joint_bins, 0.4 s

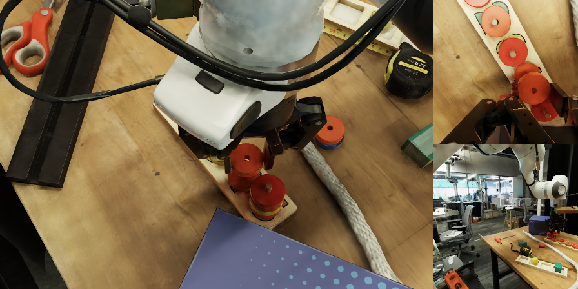R joints -2 46 1 -84 1 130 -57, 721 -16 68, 0 1 -100, -81 58 0, 36. Camera 911 149 571, -31 -35 -88, -75 66 0

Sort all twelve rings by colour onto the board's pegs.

128 128 128 128 128 128 128 1
